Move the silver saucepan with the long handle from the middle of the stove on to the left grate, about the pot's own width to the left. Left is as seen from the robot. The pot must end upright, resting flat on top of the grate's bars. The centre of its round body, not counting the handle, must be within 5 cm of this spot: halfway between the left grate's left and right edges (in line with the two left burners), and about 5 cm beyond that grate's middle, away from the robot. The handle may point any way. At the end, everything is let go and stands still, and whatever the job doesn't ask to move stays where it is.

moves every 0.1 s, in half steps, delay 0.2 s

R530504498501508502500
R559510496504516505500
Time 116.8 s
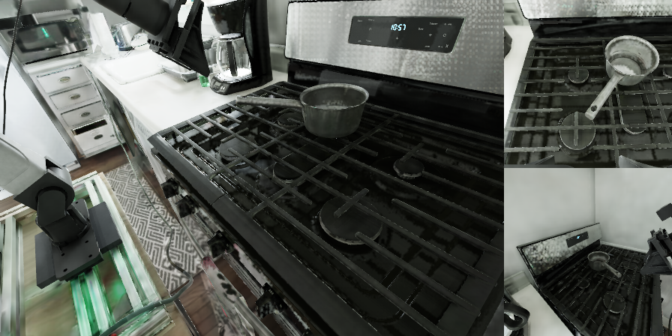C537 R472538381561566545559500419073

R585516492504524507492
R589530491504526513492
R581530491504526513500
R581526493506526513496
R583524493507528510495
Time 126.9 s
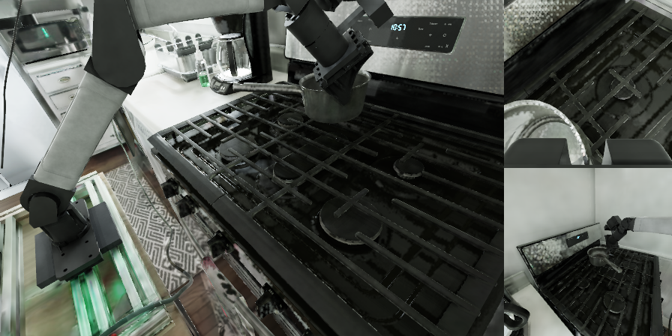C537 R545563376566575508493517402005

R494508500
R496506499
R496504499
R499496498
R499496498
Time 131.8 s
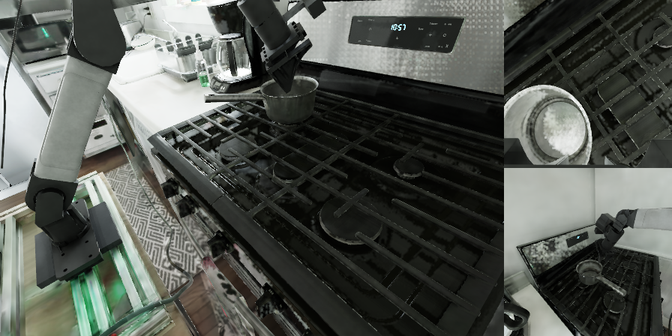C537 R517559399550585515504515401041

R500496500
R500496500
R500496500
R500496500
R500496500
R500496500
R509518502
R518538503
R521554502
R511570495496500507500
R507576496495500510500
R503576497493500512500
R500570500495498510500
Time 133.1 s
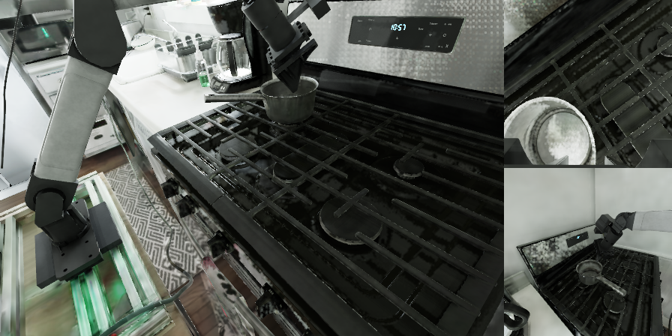C537 R521561400555582517504517402041

R500562500495498510500
R499556498496498507500
R499554498496500507500
R499556498496500507500
R497556497495500510500
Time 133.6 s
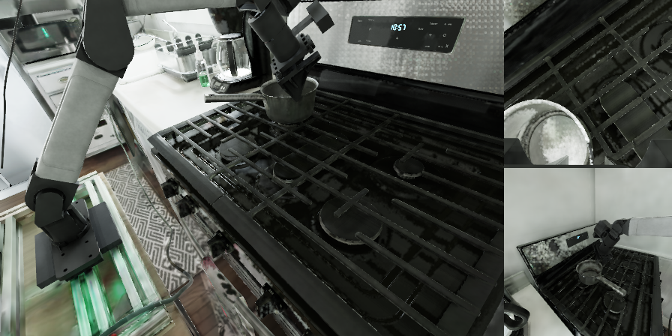C537 R523566401554583516504517401041

R495554495495500510500
R493550496495500510500
R493542496496500509500
R493540496496500507500
R493540496496500507500
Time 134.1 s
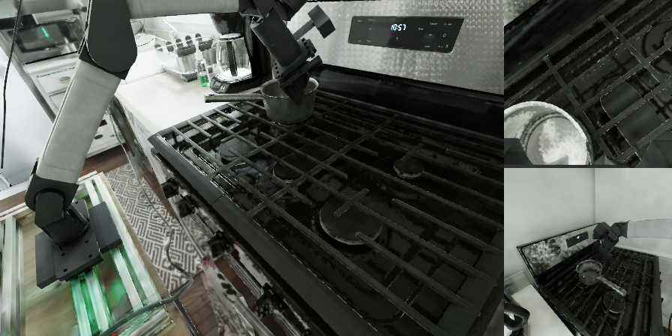C537 R523568401554583516504517401041

R493536496496500507500
R495526497498500507500
R498510499
hold
R499496498
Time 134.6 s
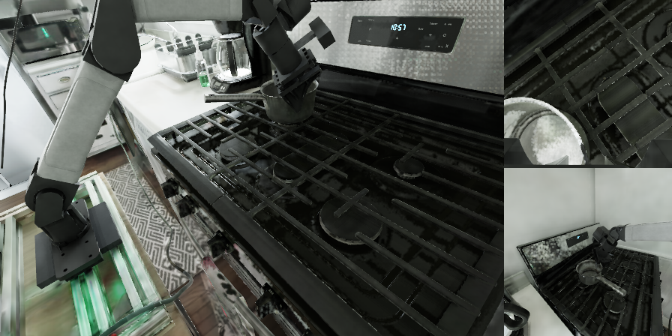C537 R523573400551585514504515401041

R499496498
R498496501
R498496501
R498496501
R498496501
R500496500
R500496500
R500494500
R501496502
R501496502499500498460
R500496500499500498460
R500496500499500498473
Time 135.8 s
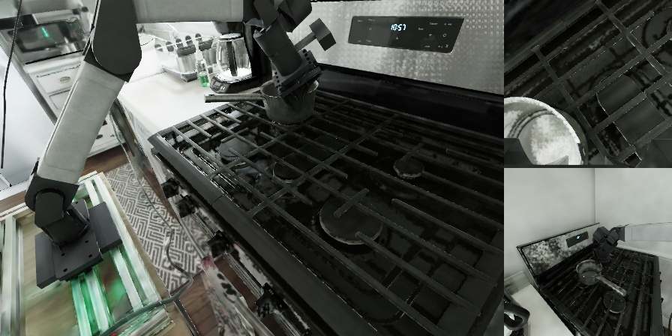C537 R523574400550585514503515401034

R500496500500500500494
R500496500499500498494
R502496499499500498494
R500482500
R500468500
R496458501
R501446510504500493494
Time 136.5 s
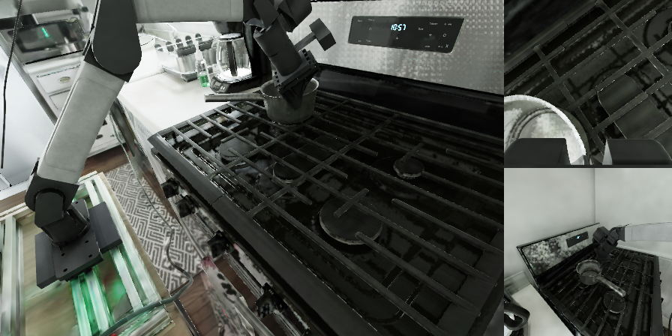C537 R522574400549586514504514401006

R508452512505500490494
R510454512505500490494
R512456511505500490494
R513456511505500490494
R514460513507500490494
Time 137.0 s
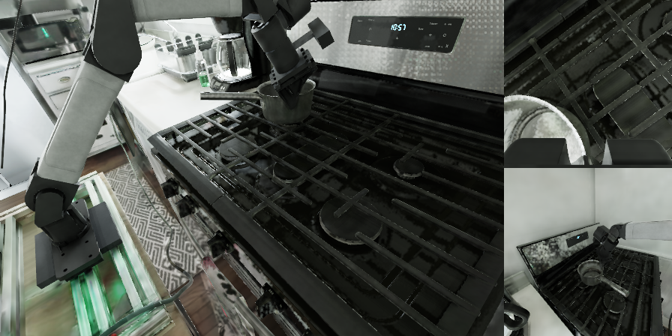C537 R520572398546588512503512401006

R514462513507500490494
R514464513507500490494
R512466513508500491494
R509474510506500492494
R504484507505500496494
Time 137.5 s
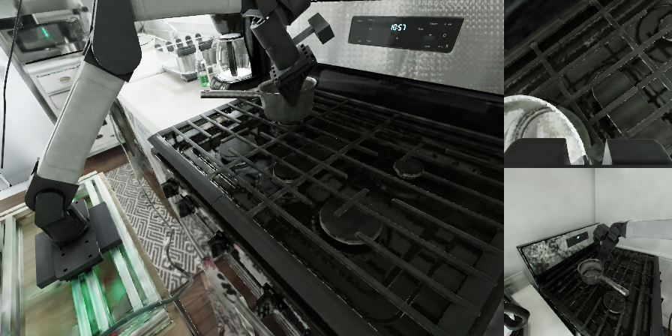C537 R521570398548587512503512401006

R499492504
R497492503
R497492503
R497496503
R496496501
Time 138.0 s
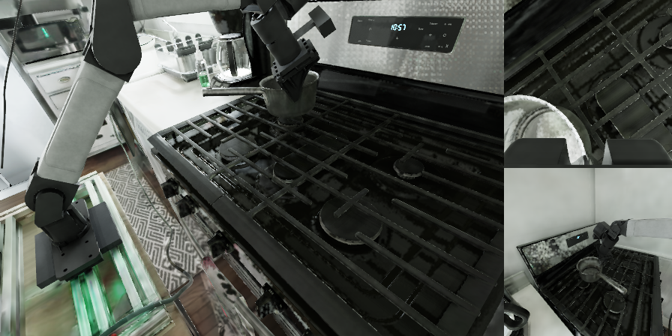C537 R522568399551585513503514401006

R497496503
R497496503
R499496502
R499496502
R500496500
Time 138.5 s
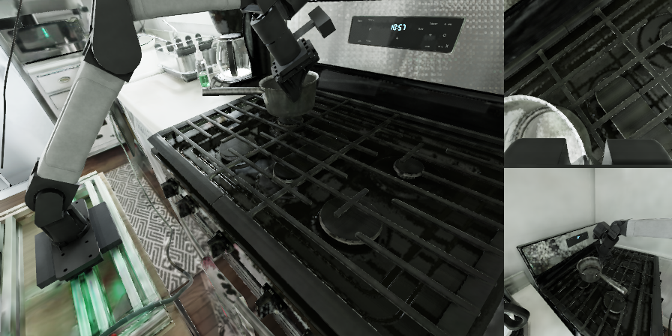C537 R522568399550586514503514401006

R500496500
R500496500
R500496500
hold
R474494505
R455492511
R445490510
R451504510
R466518506
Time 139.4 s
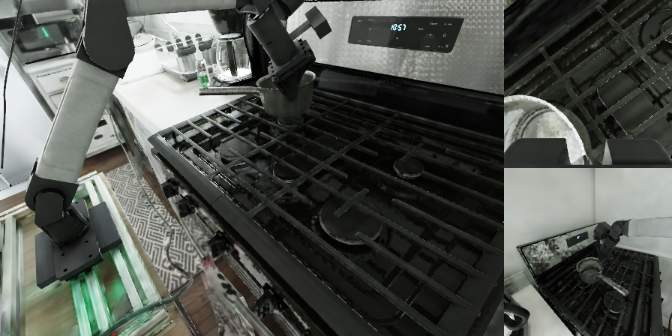C537 R517567401549586515504515401006

R476534495496504499494
R480540487492504502494
R480536487492504502494
R485522490494502500494
R489516491
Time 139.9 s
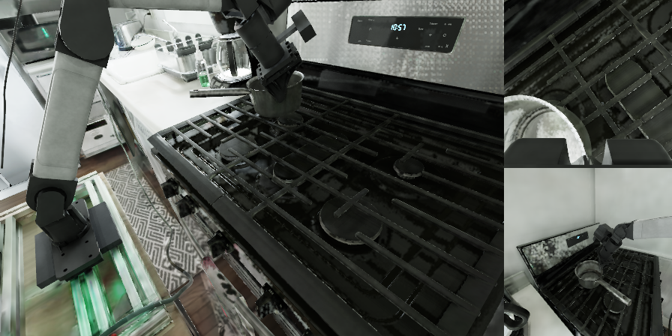C537 R513570403550585517504517402006

R491514492
R491518492
R491522490494502500494
R488520489494502502494
R491514490494502502494
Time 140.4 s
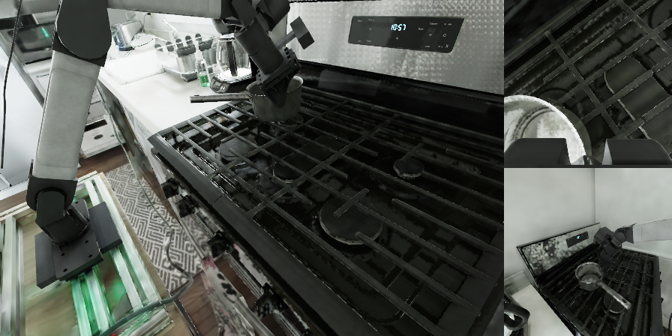C537 R513573403551585516504517401006

R491514490494502500494
R491514490494502500494
R491514490494502502494
R491512492494502502494
R494512493
R494512493
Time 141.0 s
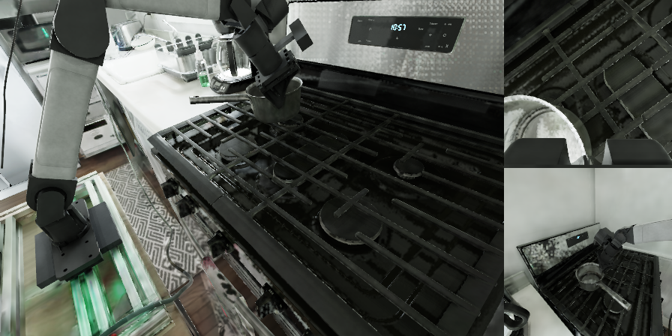C537 R512573403551585516503517401006

R496512493
R498512494
R499512496
R499512496
R499512496
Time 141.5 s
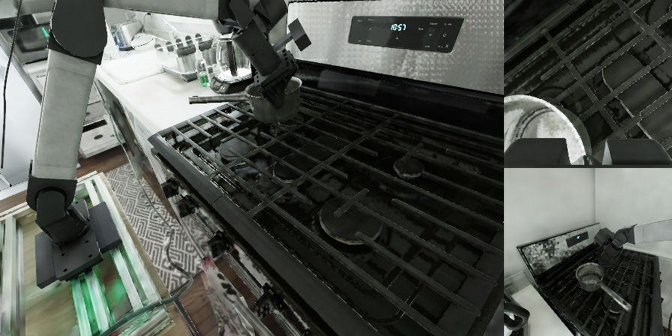C537 R512573402551585515502516401006

R499512496
R499510496
R499510496
R499510496
R499510496
R499510496
R499510496
R499508498
R499508498
R498506501
R498506501
R500506500
R498506501
R498506501
R500506500
R500506500
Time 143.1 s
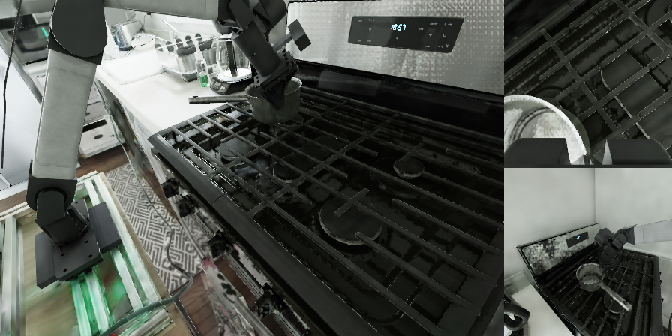C537 R512573402551585514503515401006

R500506500
R498506501
R498506501
R500506500501500502524
R500506500501500502524
R498504501501500502521
R498504501
R501504502
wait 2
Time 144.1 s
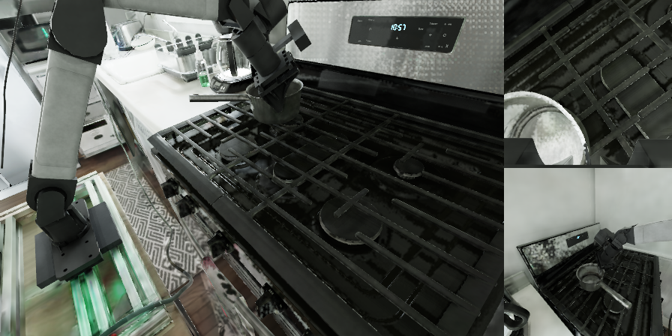C537 R511573402551585514504514401030

R493478498502500499507
R486452494502500499507
R478418490503500497509
R477380492506502492500
R482346495512502484500
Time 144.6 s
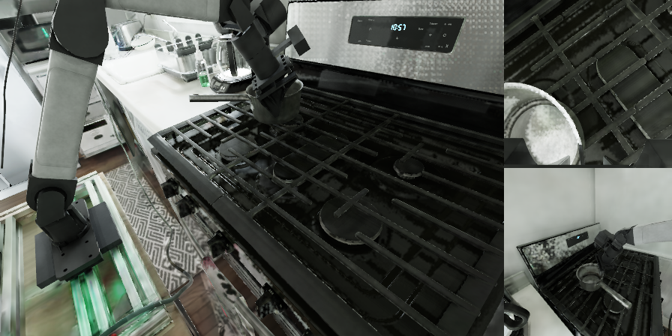C537 R508575400546588511503511401038

R497354505515500479500
R497348505516502477500
R499384504513502482500
R499416504512502484500
R504434507512502484500
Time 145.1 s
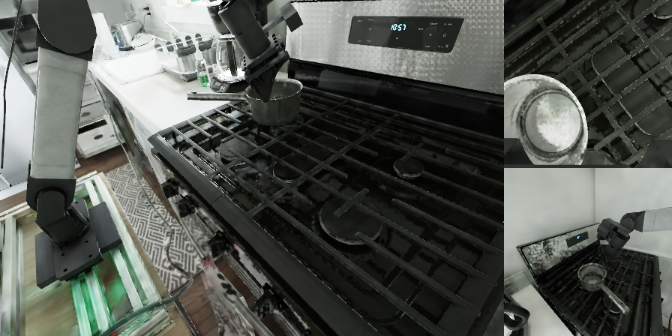C537 R503561397545589510503510401041

R504438507511502487500
R504438507511502487500
R504438507510502485500
R504442505511500487500
R504454505507500490500
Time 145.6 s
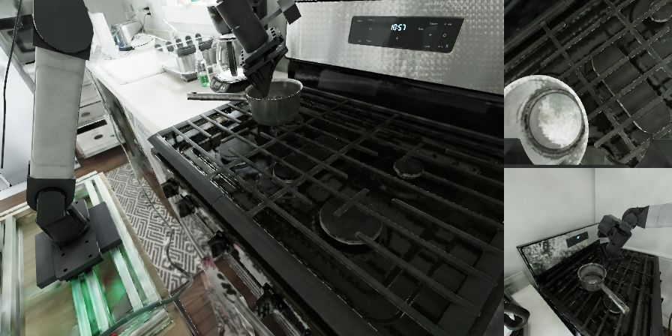C537 R503558397546588512503512401041

R505476503504500493500
R502500501
R500514500
R499516498
R499516498
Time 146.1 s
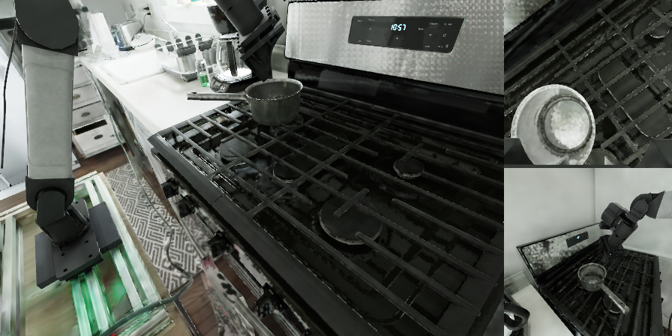C537 R504550398552584516504516401041

R499516498
R499516498
R499516498
R499516498
R499514498
R499512498
R499512498
R499510498
R500508500
R502504501
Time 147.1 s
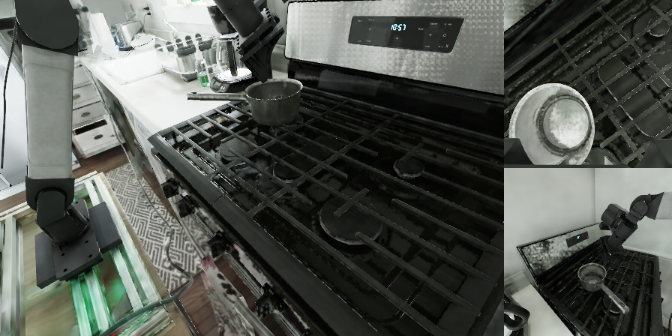C537 R504551398551585515504515401041

R502504501
R502504501
hold
hold
hold
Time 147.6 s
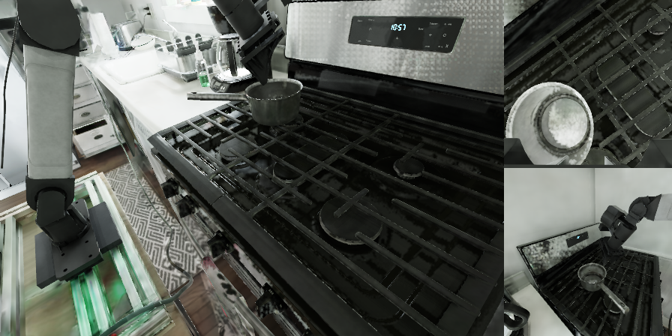C537 R504553398551585514504515401041

hold
hold
hold
hold
hold
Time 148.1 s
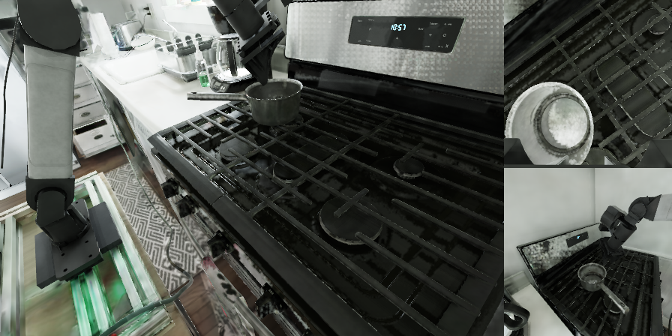C537 R504553398551585514504515401041

hold
hold
hold
hold
hold
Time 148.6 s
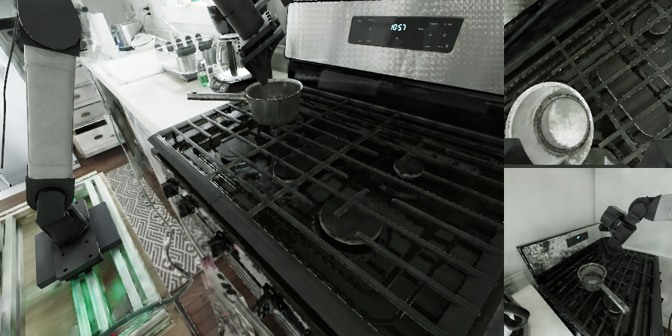C537 R504553398551585514504515401041

hold
hold
hold
hold
hold
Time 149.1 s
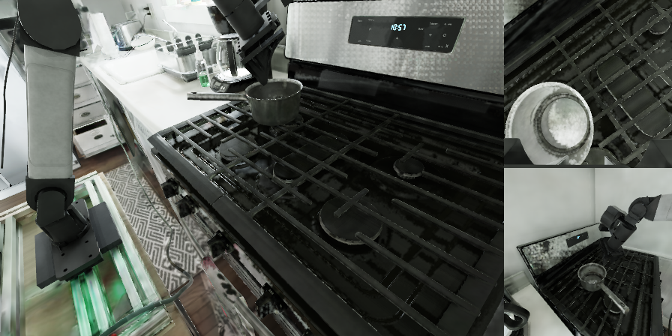C537 R504553398551585514504515401041

done
